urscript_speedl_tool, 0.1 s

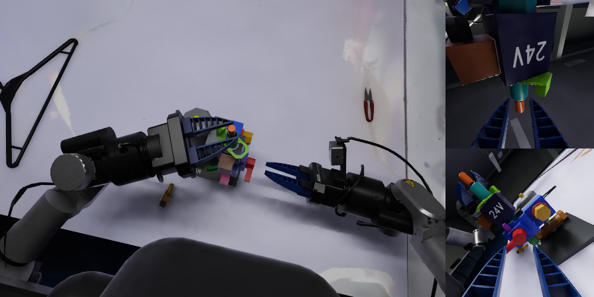R 107 650 203, -95 -4 30, 18 71 68, 39. L 9 499 231, 96 -18 22, -22 0 97, 29. Camera 776, 0 93 37, 100 0 0

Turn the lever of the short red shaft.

speedl(in_tool([0.000, -0.001, 0.025, 0.00, 0.00, 0.00]), a=5) # right
rq_move(155) # right
speedl(in_tool([0.000, 0.000, 0.000, 0.00, 0.00, 0.00]), a=5) # left
rq_move(181) # left
